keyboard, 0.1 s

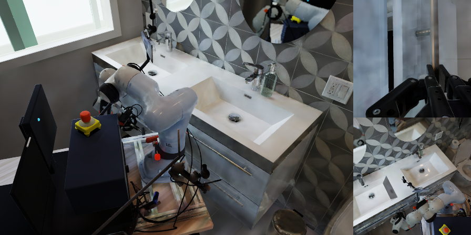R -272 1147 1329, 66 74 14, -57 62 -54, 13. Camera 802, 0 62 78, 100 0 0

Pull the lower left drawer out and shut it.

> d3 w3 x13
